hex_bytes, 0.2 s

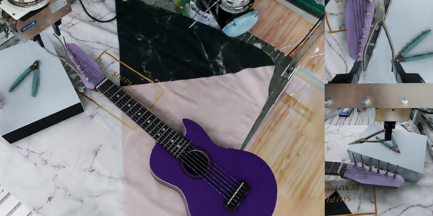R -267 581 505, -3 100 4, -65 1 -76, 48. Camera 758, 5 88 47, 100 -6 0

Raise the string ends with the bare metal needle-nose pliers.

8A385F81A7F1815801C62
